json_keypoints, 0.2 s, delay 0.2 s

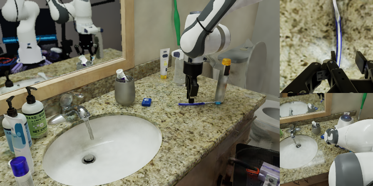R 394 -307 38, -2 2 -100, -39 92 2, 40. Camera 246 626 527, 33 -83 -45, -93 -37 0
{"arm": {"points": [396.3, -308.4, 157.9, 405.6, -334.1, 37.3, 382.5, -279.0, 38.6]}}

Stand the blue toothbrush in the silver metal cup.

{"arm": {"points": [401.8, -312.2, 133.3, 411.9, -337.8, 13.2, 390.0, -286.0, 13.5]}}
